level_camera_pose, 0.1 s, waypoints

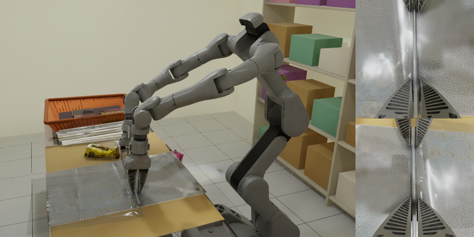R -230 819 1528, -2 90 -43, -96 -15 -26, 12. L -177 819 1354, -10 99 -2, 96 10 27, 17. Base. Camera 841, 0 34 94, 100 0 0
R443705632498590457404485474012 L456705588490599498596510527017 B500500500

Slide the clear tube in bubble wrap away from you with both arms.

L455705588490599497596510527020
